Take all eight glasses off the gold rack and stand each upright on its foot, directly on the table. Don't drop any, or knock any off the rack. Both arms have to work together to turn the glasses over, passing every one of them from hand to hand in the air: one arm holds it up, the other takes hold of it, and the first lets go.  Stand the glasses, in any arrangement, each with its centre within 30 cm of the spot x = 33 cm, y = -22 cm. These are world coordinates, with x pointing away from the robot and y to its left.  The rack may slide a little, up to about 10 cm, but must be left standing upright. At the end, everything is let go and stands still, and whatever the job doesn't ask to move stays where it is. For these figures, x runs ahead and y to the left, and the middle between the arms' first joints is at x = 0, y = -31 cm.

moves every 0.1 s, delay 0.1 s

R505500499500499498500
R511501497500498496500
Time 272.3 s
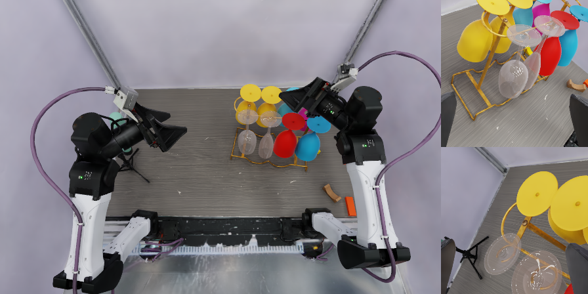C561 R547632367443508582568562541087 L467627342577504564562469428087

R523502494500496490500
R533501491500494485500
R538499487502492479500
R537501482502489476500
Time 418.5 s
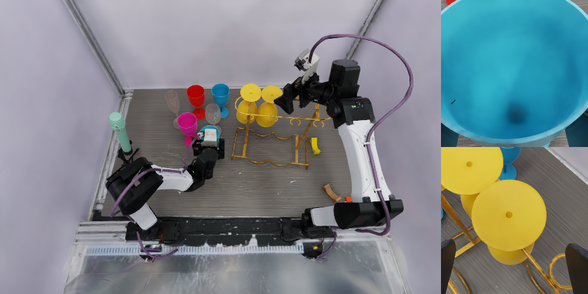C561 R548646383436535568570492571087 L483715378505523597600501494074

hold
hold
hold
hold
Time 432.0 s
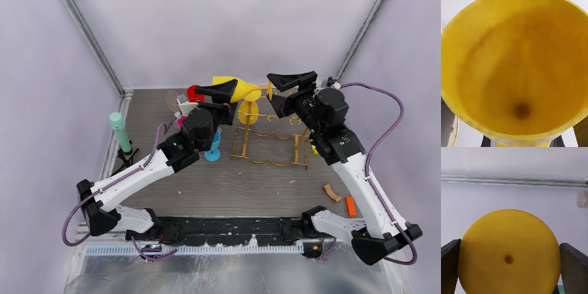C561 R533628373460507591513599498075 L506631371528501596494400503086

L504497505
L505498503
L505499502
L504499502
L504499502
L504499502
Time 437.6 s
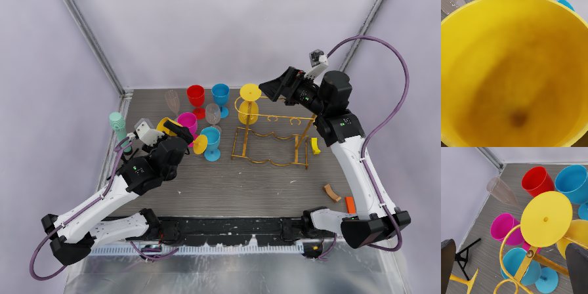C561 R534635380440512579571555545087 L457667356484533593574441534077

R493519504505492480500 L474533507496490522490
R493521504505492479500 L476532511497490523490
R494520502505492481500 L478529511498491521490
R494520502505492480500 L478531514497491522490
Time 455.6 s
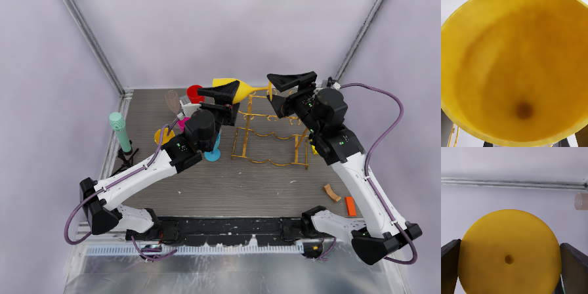C561 R534629374461508592514599497075 L507633371528500596493400502086

R501497499 L500491503
R501497499 L500491503
R501497499 L500492502
R501498500 L499494500
L499496499
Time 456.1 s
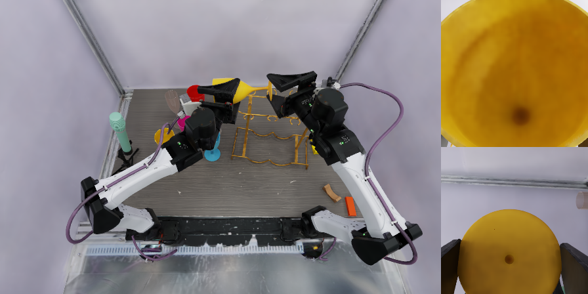C561 R533628373461507592513599498075 L508631372528500596492400502086

hold
hold
hold
hold
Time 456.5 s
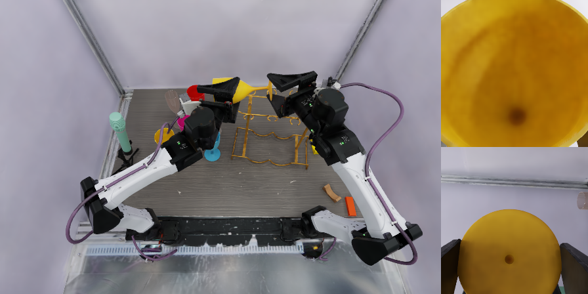C561 R533628373461507592513599498075 L508630372528499596492400501086

hold
hold
hold
hold
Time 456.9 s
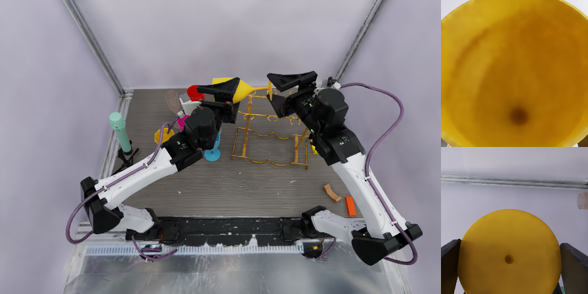C561 R533628373461507592513599498075 L508631372528500596492400502086

hold
L499499500500500499474
L500500499500500499475
L500500499500500500481
L500500500500500500486
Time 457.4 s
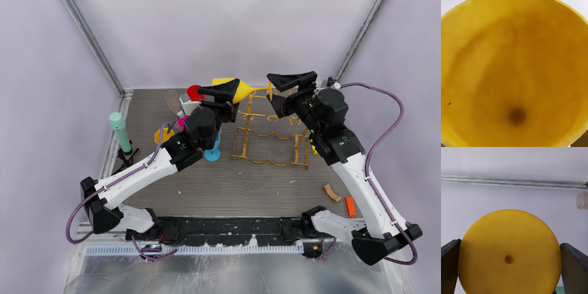C561 R533628373461507592513599498075 L508631372528499596492400502076

L500500499500500500486
L500500499500500500486
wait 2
R500500500500500501514
R500499500500500501513
R500500500500500500512
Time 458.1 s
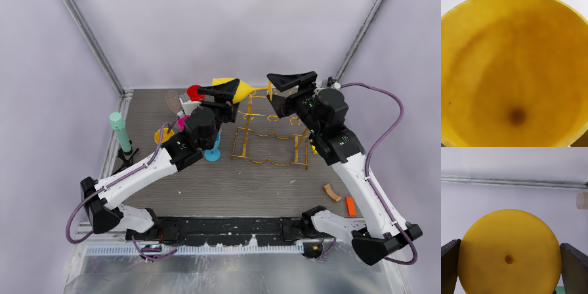C561 R533628373461506592513599499081 L508631372528500596492400502076

hold
R501503500
R500503500
R500503500
R503502499 L496500500
R507502498 L493500500
R516501494 L483503496500500504490
R524500490 L474506492499500508490
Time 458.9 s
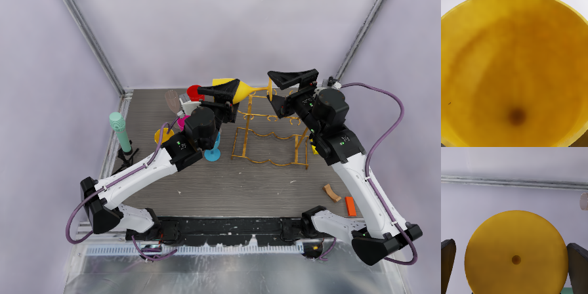C561 R534627373461505592512599499086 L507631372528500596492400502076

R532500484 L465511488498499515490
R535501479498498499500 L462515485497499520490
R526506481496496498500 L471519486497499520490
R524509479495495498500 L472529486495499525490
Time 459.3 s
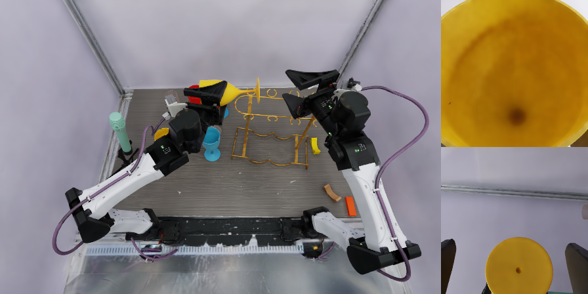C561 R547623370465502594511599502086 L497629368525501597499400502076

R523511478495494498500 L472537486494499528490
R517511483495494498500 L478536490494499525490
R513509485496494498500 L474537487494498526490
R504509487496492498500 L472538486494497528490
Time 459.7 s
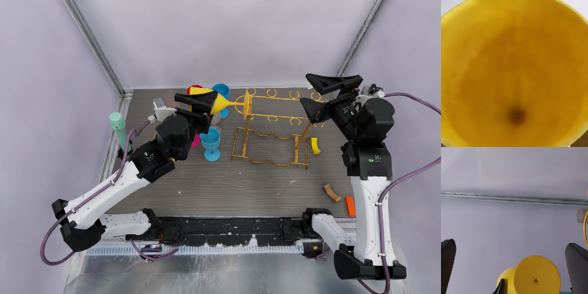C561 R557622365467503594510599501086 L489633363525509596517402505076

R500510492496493498500 L478535490495497524490
R500509495496495498500 L477539487495497526490
R496508496497495498500 L477542486495497528490
R496507498497497498500 L483539488495498524490
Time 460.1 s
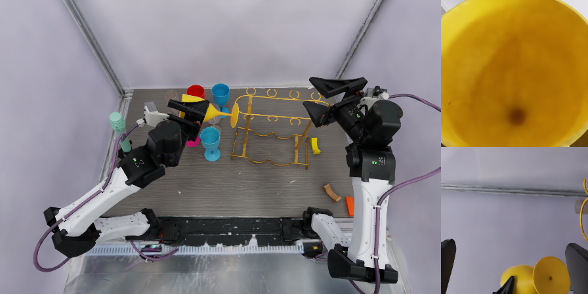C561 R558623362463504593510599500086 L481640358519517597537407509076

R497507499498498498500 L481541487495498526490
R498507500498498498500 L479543487495497527490
R499506500 L483539490495497524490
R499505501 L482543489495497526490
